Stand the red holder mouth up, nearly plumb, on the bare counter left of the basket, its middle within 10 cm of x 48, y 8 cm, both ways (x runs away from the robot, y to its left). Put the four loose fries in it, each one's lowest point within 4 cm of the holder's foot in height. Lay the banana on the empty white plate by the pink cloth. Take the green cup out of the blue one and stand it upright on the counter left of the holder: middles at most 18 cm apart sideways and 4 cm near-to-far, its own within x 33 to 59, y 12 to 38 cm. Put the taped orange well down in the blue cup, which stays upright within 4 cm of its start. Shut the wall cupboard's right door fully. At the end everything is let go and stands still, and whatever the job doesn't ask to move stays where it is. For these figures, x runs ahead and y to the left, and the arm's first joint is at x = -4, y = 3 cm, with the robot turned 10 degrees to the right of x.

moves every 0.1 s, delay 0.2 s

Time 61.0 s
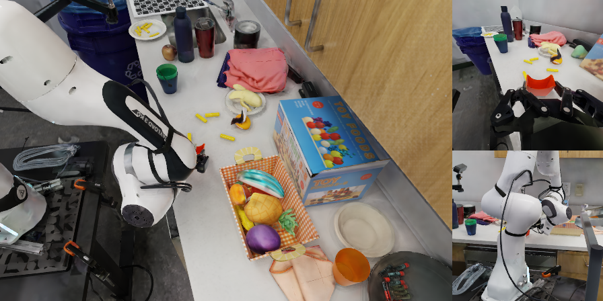C552 R472686395521545587597498477073e400553343

R504507500499501499515
R504506500499501499515
R503504500500501500515
R503501500500500500509
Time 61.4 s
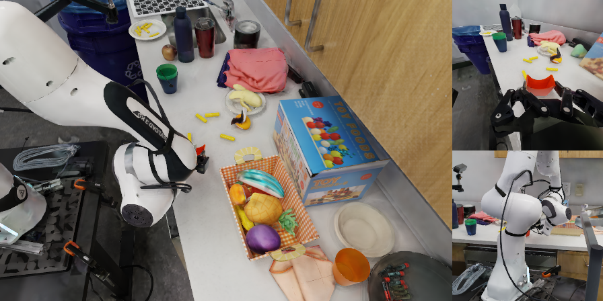C552 R472687395522546586597497476076e400553343

hold
hold
hold
hold
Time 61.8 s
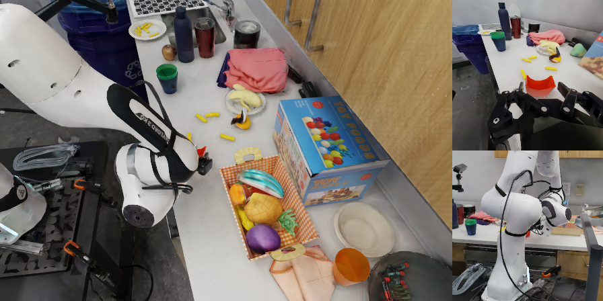C552 R473688395523546586597497476088e401554343

R498500500
R498500500
R498500500
R498500500
R497495495
R495490490
R493478480
R490466470
R492458480497494500490
R493453495494487499490
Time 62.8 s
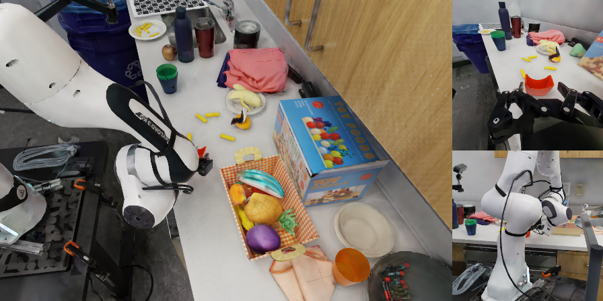C552 R474687393523547585597496476088e400553343

R497459517491482499481
R501467533489479498488
R506481543488477498479
R509493545486477498488
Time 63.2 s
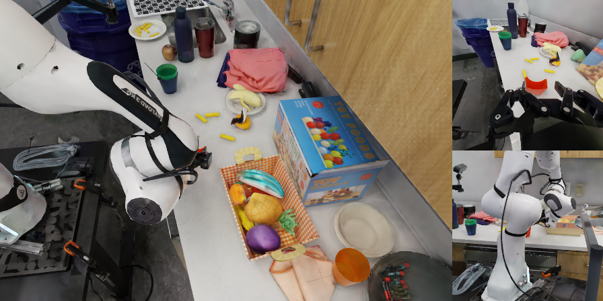C552 R474678391513552584599493489071e394548344

R511503543486477498477
R514510541486477499485
R516516539486478499478
R518521538486478499485
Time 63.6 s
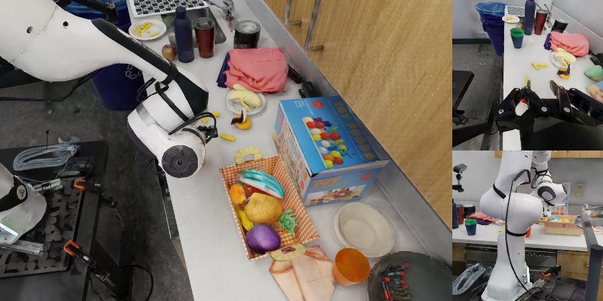C552 R475673405495563578598489514051e393548349

R519524538486478499493
R520525538486477498500
R520526538486478498500
R519524535488480499500
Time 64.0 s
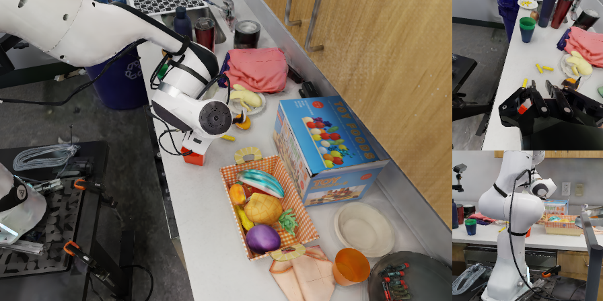C552 R477677416482572567593490536033e399552355

R515520526490484500500
R512518519492486501500
R510515512493488502500
R509513509493490502500
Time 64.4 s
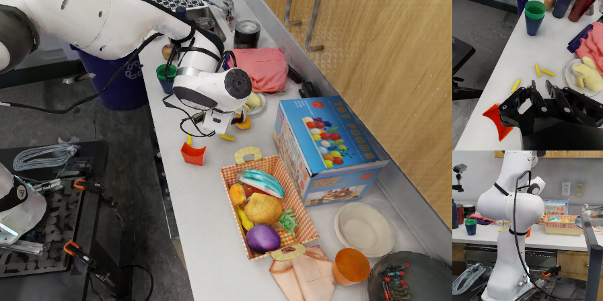C552 R482684429472582550582492557033e407561363

R508511507494491502500
R506509505494492502500
R505507503495494503500
R504506501495495503500
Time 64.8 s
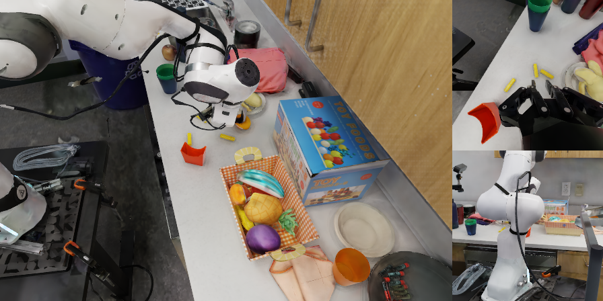C552 R484687433469585543575494565033e411566367

R504506500495495503500
R503506500495495502500
R503506500495495502500
R501504499496496502500
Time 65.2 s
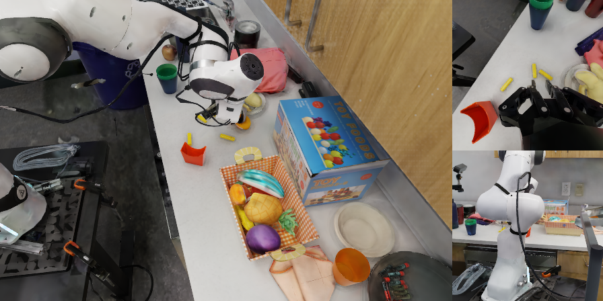C552 R485689436467586539572496569033e413569369

R501503496496497503500
R500501494497499503500
R500500493497499503500
R500500493497499503500
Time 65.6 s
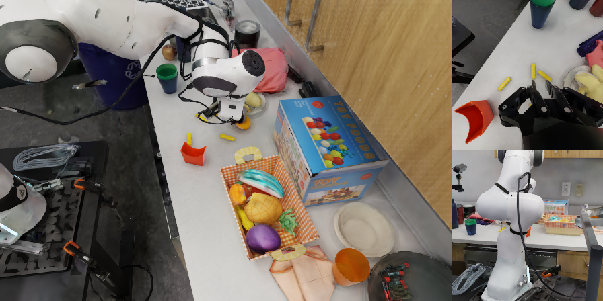C552 R486690437466586537570497572033e414571370

R499500493497499503500
R500500495498500502500
R500501497
hold
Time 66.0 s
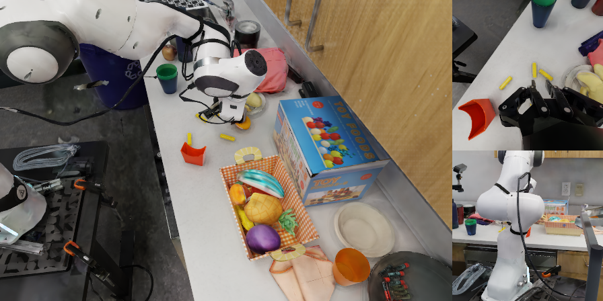C552 R486690436464586535569499572033e414572371

hold
hold
hold
hold
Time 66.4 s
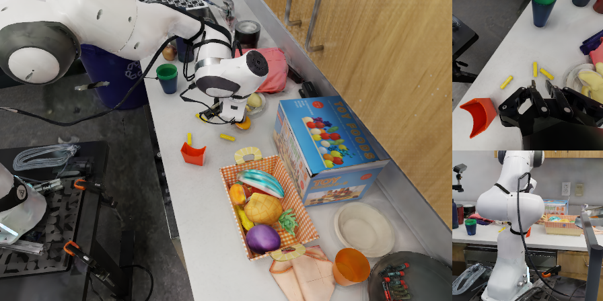C552 R486690436464586535570500572033e414572371

hold
R495504503
R489508506
R480517512500499500500
R473525517
R476527516
R482524513
R489517508
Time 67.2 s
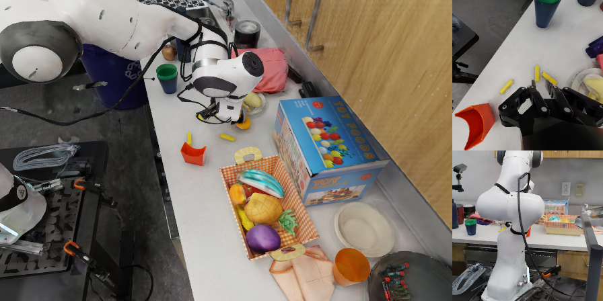C552 R481695438462586533568502573033e414573373

R494510505502502499500
R497504503502502499500
R498501503502502499500
R498500503503502498500
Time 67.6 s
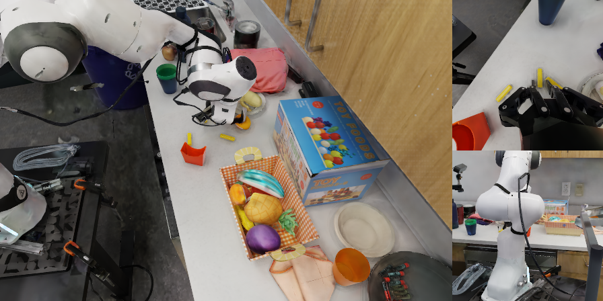C552 R478700440462587532567503574033e414575375

R498500504503502498500
R498500503503502499500
R497500503502502499500
R497498501502501500467
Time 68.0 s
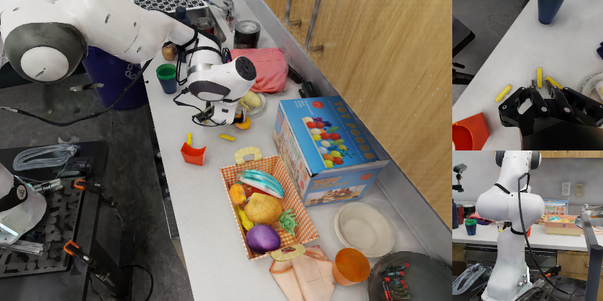C552 R478700441462587532568502573033e414575375

R498497500502501500467
R498496499501500500470
R499496498501500500480
R499497498500499499488
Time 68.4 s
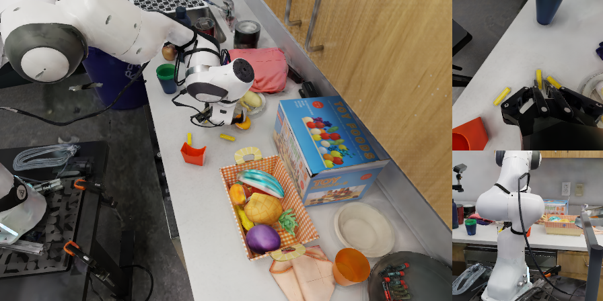C552 R477701442463587534569501572016e414575374

R499498499500499500488
R499499500500499500488
hold
hold
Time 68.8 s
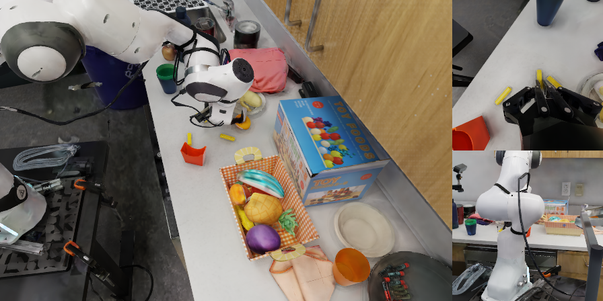C552 R477700441463586534569501572012e414573374

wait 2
R500493500
R500485500
R500469494498497497490
R498455488496494494490
R496450474493490490490
R493450462490486486490
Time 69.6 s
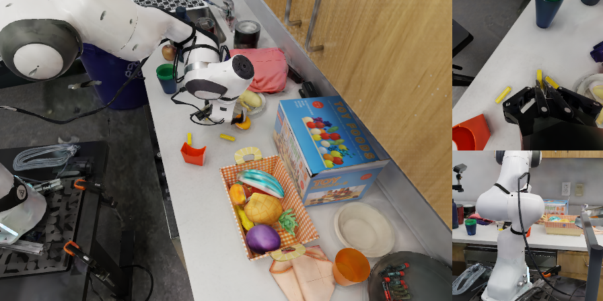C552 R478696441465587535568499573012e412571373

R491458453489485485490
R490466449488485484490
R492478457490488487490
R492483456491488486490
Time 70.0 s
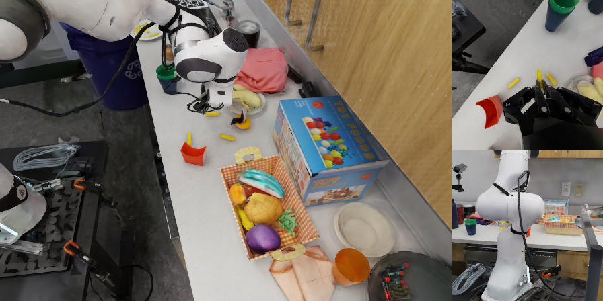C552 R478682433472593525559496581012e404561370

R494486454491487485490
R496489460492489487490
R495488457491489486490
R496487457491488486490
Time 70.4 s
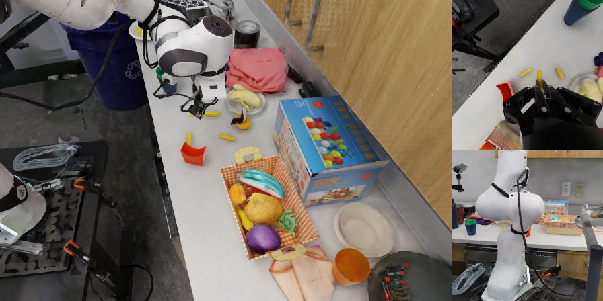C552 R476677421482597515548496587012e395552367

R497488461492489487490
R497488464493490488490
R498489469494491489490
R498491472495491490490
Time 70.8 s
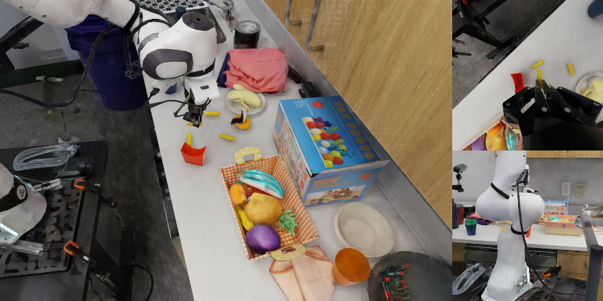C552 R475675410492600506539497592012e388547364

R499492477495492491490
R500493481496493492490
R501493485497495494490
R502493488497496495490
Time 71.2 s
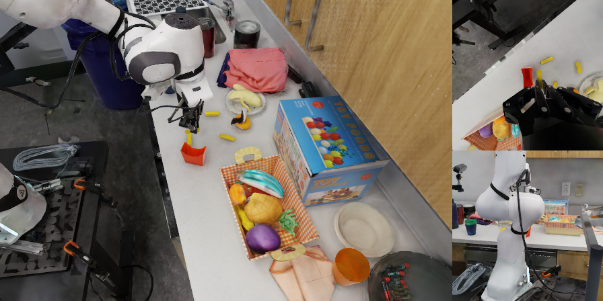C552 R474673403499600502533498595012e383544361

R503494488497496495490
R504494489497496494490
R504494489497495494490
R504494491497496495490
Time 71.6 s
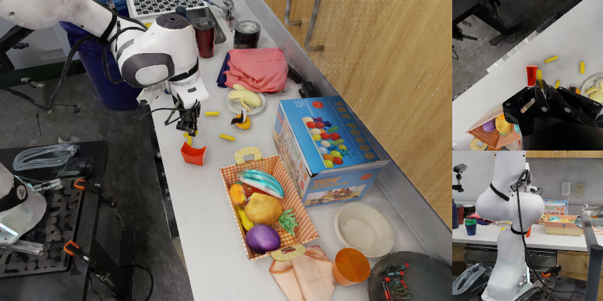C552 R473672399503600500529499596012e380542359

R504494494498497497490
R505495496498498497490
R505496498499498498490
R506496498499498498490
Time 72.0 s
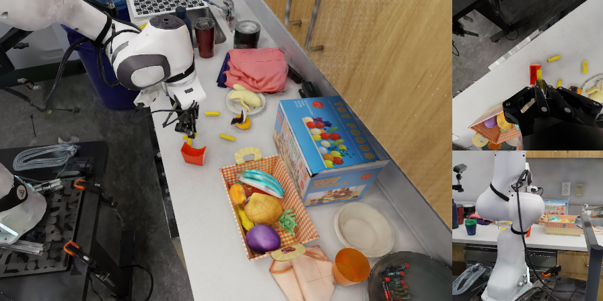C552 R473672397506600499527500596012e378542358

R506496499
R505496499
R504497500
R502498500
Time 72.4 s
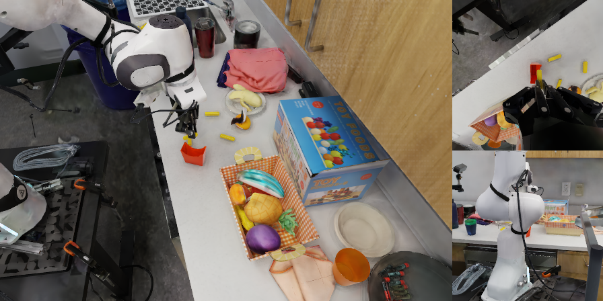C552 R474671396507600498526500597012e378541358

R502500500
hold
hold
R499508498
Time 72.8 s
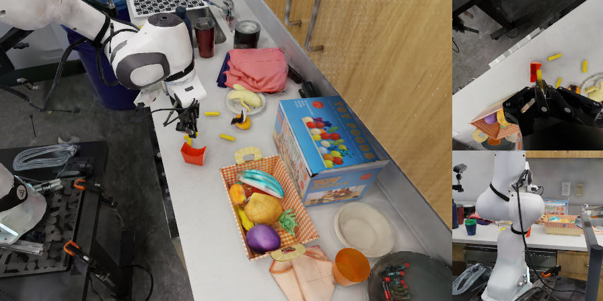C552 R474670396508600498525500597012e378541358

R497515495
R497526495
R496537495
R498542497
R499543499
R501536500
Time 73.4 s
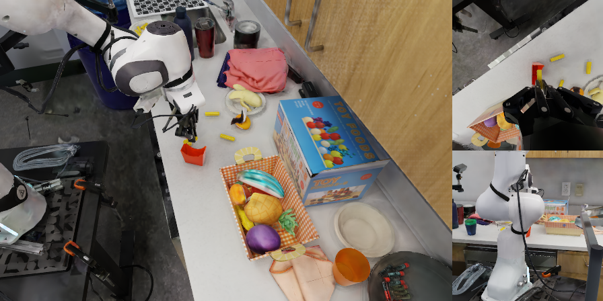C552 R473675395508600498525500597012e379542359

R502528500
R502518500
R503510500
R503506500
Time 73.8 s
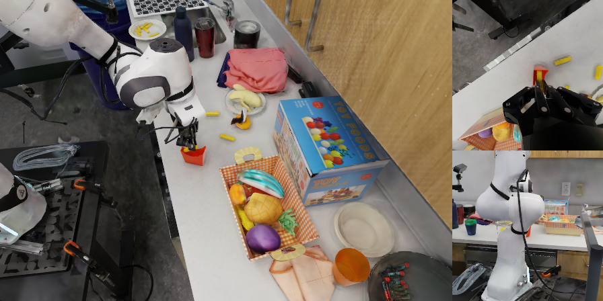C552 R473685395508600498524500597012e384545361

R503504500
R503504500500501500515
R502504500500501500515
R502504500500501500515
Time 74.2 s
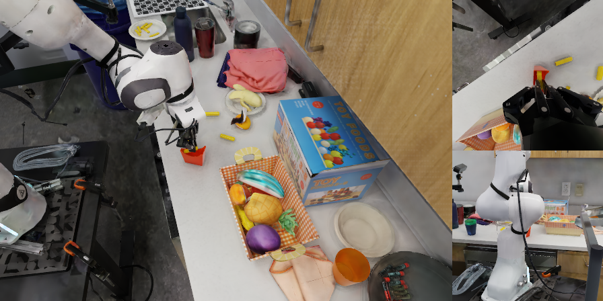C552 R473685395508600498524500597012e385545361

R502504500499501500507
R502503499
R502502500
R502501500
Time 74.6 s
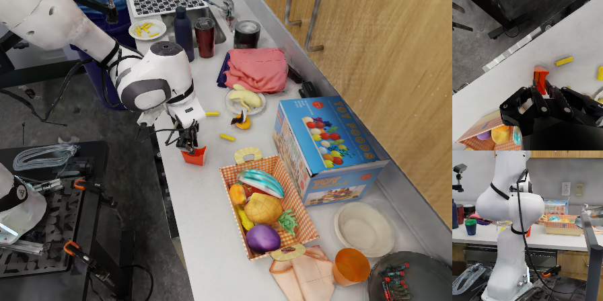C552 R473686395508600498524500597027e386545362

hold
hold
hold
hold
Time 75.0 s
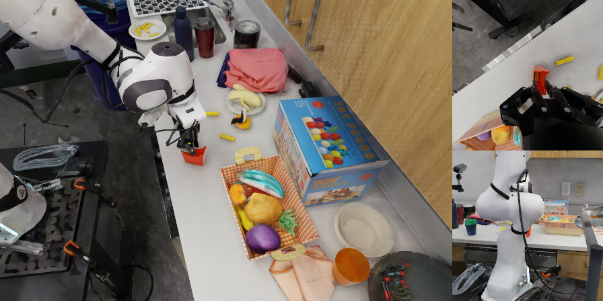C552 R473687395508600497525501597027e386546362

R500490500
R500481500
R503472512500497501500
R504466522500495503500
R506473535500492505500
R507483544501490506500
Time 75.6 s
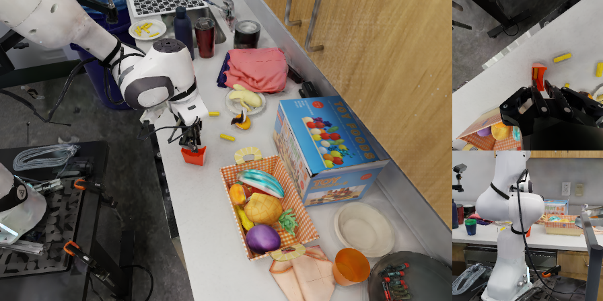C552 R476684396509600497525500597027e386546362

R508495549501489507500
R506503540501492507500
R508509542501491507505
R509511544501491507505
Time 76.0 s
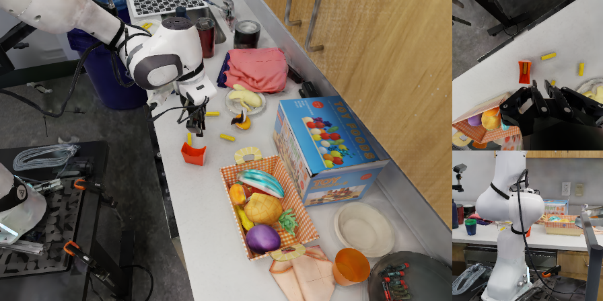C552 R479677406507600498517501598027e387546364

R511510549501490508500
R508508543501491507500
R509508545502491507500
R510508546502491508500
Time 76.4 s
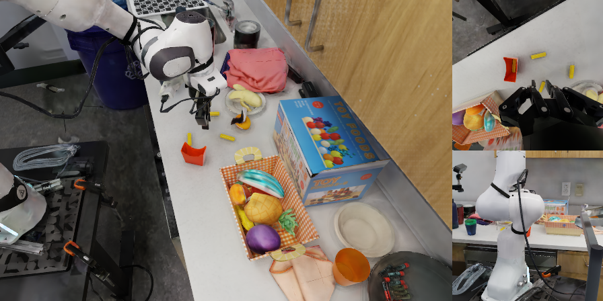C552 R483680417504600497510502599032e393551368

R511509550502490508500
R508507543501491507500
R508509543501491507500
R507509541501491507500
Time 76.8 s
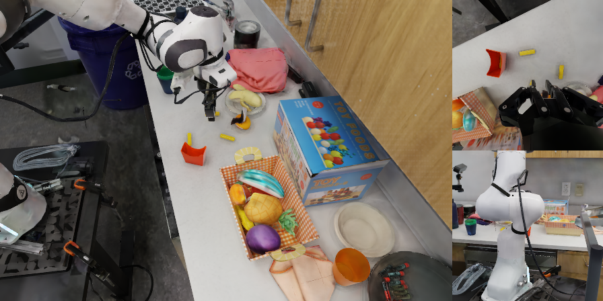C552 R487682428501600498503502600032e399557373

R507508540502491507500
R506507537502492507500
R504506533502493506500
R501504527502494506500
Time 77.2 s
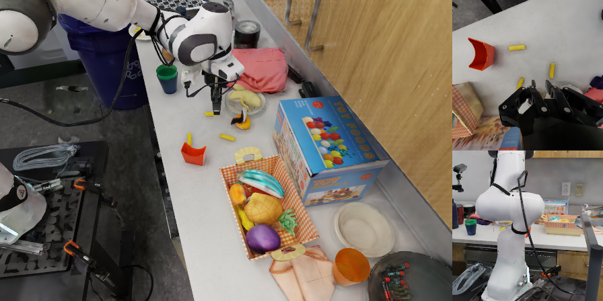C552 R490685437498600497497503600032e404564378

R499503524502495505500
R497502521502495505500
R497501520502495505500
R496501520502495505500
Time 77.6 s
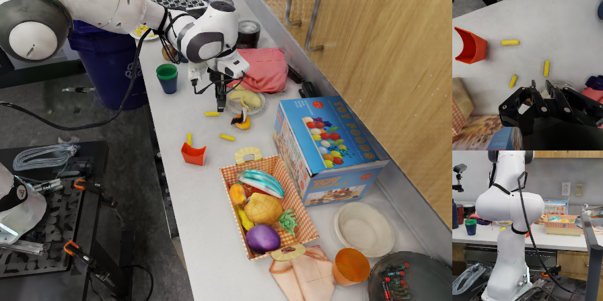C552 R493687442496600497493502600032e407569380

R496501520502496505500
R495501520502496505500
R494501517502496505500
R493500515502496505500
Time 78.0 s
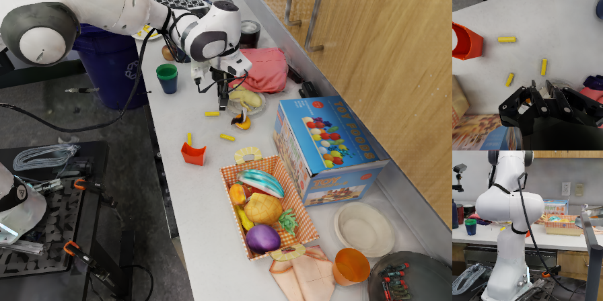C552 R494688445495600497491502600032e409572382

R492498512502497504500
R491497511502497504500
R491497511502497504500
R490497510502497504500
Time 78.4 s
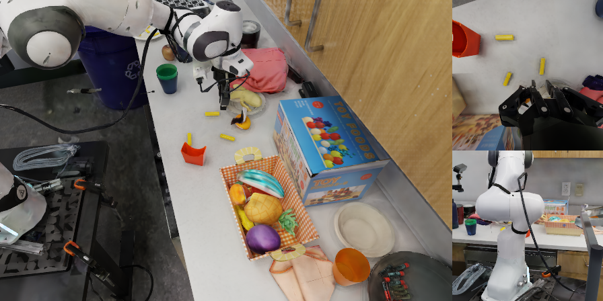C552 R495689446494600497491502600032e410574383

R492497509501497503500
R495498506
R498500503
hold
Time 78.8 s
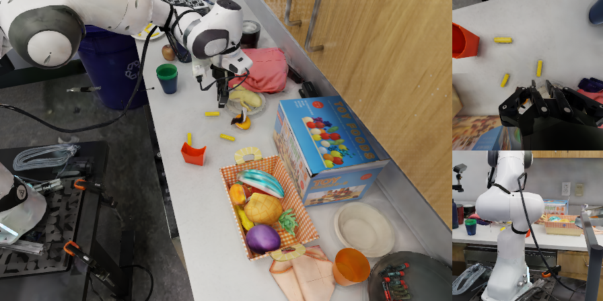C552 R493688448492600498488501599032e410574383

R501501498
R501501498
R501500498
R501499498
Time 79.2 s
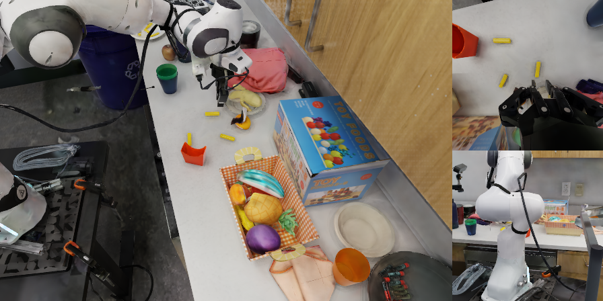C552 R492688449491600499487500599032e410575384

R501499498
R501499498
hold
hold
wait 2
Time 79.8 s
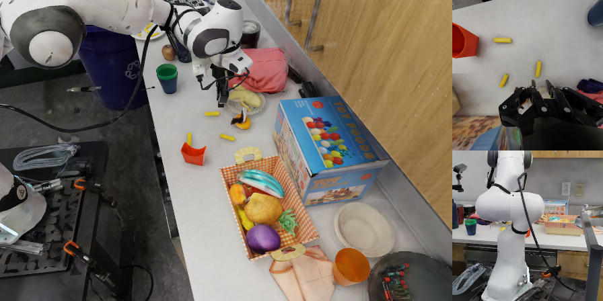C552 R493688449491600498487501599032e410575384

R496506500500502500500
R493513499500504500500
R487526499500508500500
R482538499500510500500
R485538500500509499500
R489533500500506498500
R494522501500504498500
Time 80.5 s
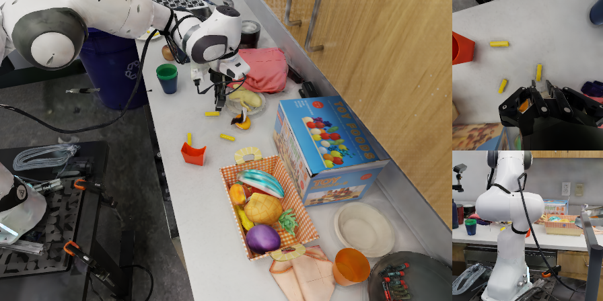C552 R490694448489599499492501600032e410576384

R497513501501503498500
R499506501501503498500
R499503501501503498500
R498503501500503498500
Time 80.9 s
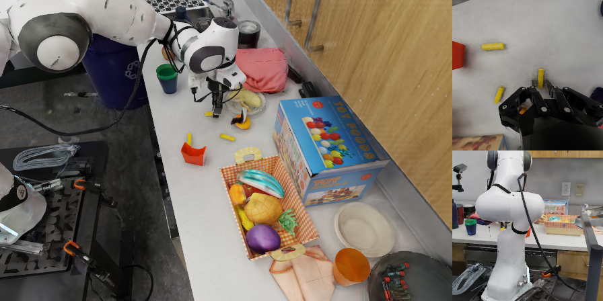C552 R488700448489599499494501600032e411578385

R498503501500503498500
R498503501500503498500
R498502500
R498501500500501499468
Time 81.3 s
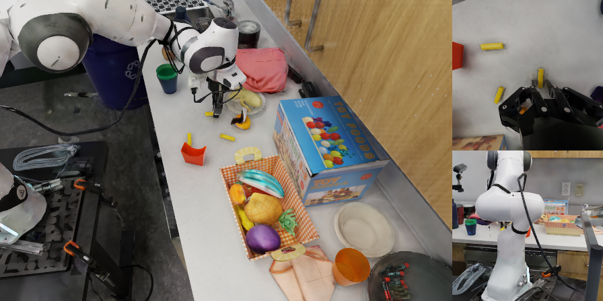C552 R488701448490599499496500600032e411578385

R498499499500500499468
R499498499500500500471
R499497498500500500480
R499497498500500500489
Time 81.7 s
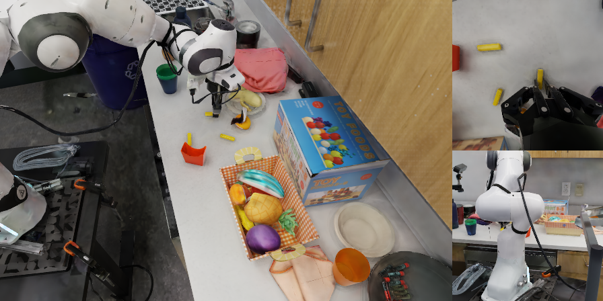C552 R488702449491600500497500600015e411578385

R499497499500500500489
R499498499500500500489
hold
hold
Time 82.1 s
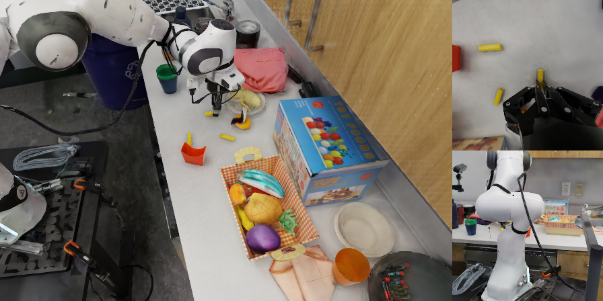C552 R488702449491600499497500600011e411577385

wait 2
R500491501
R500482501
R498463490500502497490
R494449478499504494490
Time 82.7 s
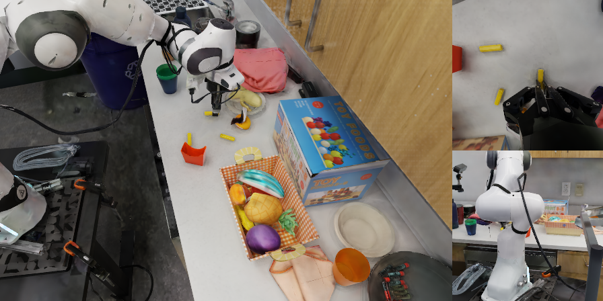C552 R488701448491600500497500600011e410576385

R489449465498506492490
R486456457498507490490
R483465452497507490490
R484479462497504492490
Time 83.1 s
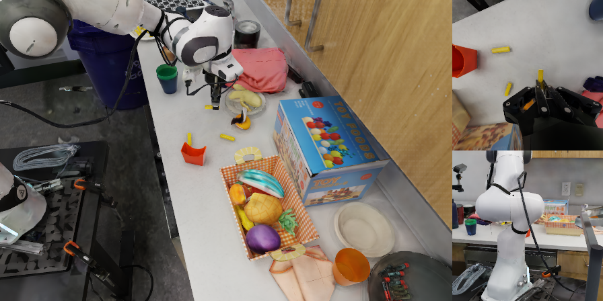C552 R488689444497600500502500600011e405567381

R484484461497504492490
R485486460497504491490
R485486455497505490490
R487488464498504492490
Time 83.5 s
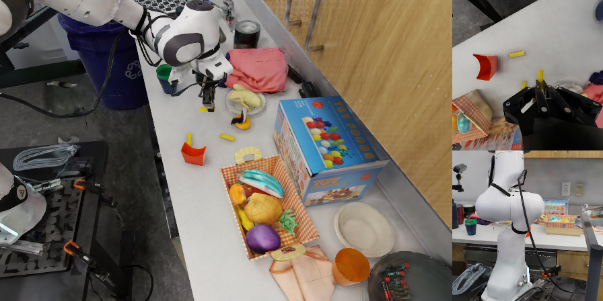C552 R485681433505600499509501600011e396556376

R487487463498504491490
R487487461498504490490
R487487456498505489490
R488489465498503492490
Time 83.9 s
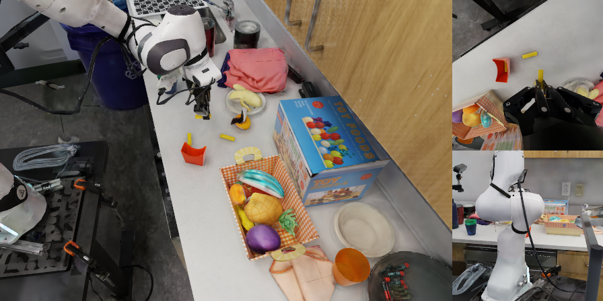C552 R482678421513599497515501599011e390550371

R488490466498503492490
R490490470498503492490
R491491471498503492490
R492492474499502493490
